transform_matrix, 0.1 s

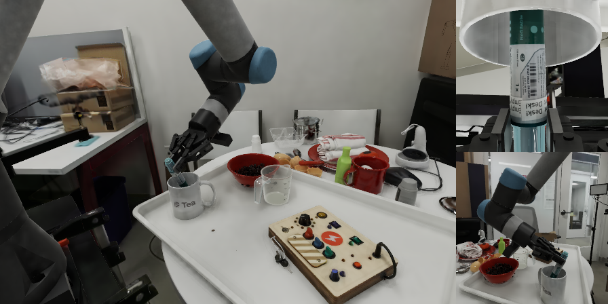R 338 152 152, -85 -15 -50, 17 -98 0, 21. Camera 90 -358 406, 58 71 -39, 75 -66 -8
matrix: 0.495 0.174 -0.851 0.338 0.086 -0.985 -0.151 0.152 -0.865 0.001 -0.502 0.152; gripper: 0.021

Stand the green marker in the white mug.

matrix: 0.492 0.173 -0.853 0.336 0.087 -0.985 -0.149 0.151 -0.866 -0.001 -0.499 0.131; gripper: 0.000
